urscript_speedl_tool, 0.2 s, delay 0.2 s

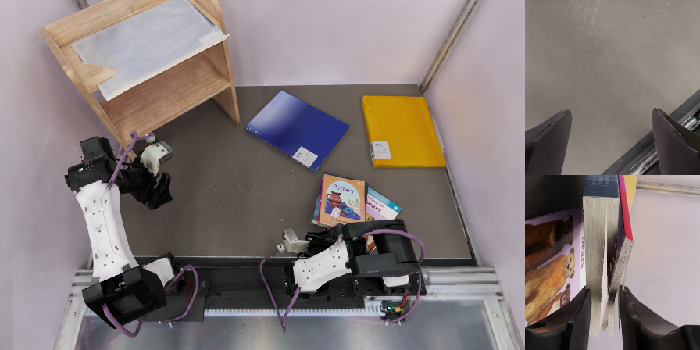R 176 859 296, 22 27 94, 10 -96 26, 22. L -302 744 374, 44 77 45, 72 -1 -69, 63. Camera 954, -4 87 48, 100 4 0

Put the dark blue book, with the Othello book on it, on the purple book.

speedl(in_tool([-0.030, -0.006, 0.016, -0.03, -0.10, 0.03]), a=5) # right
rq_move(255) # right
speedl(in_tool([0.000, 0.000, 0.000, 0.00, 0.00, 0.00]), a=5) # left
rq_move(75) # left
